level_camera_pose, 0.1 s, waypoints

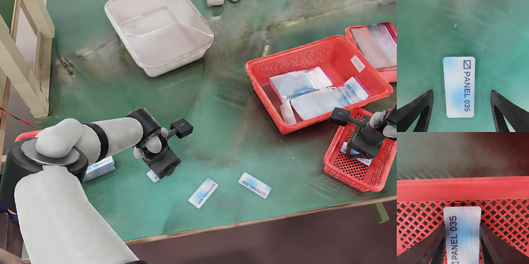R 420 826 450, -12 99 8, 55 0 83, 34. L -93 818 404, 14 98 11, 65 -1 -76, 60. Camera 850, 0 85 52, 100 0 0
R605706363488599508555500583034 L477704351514598511565499424060

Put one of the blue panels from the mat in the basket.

R606707363487599508554500584000 L477704352513598511566500425060
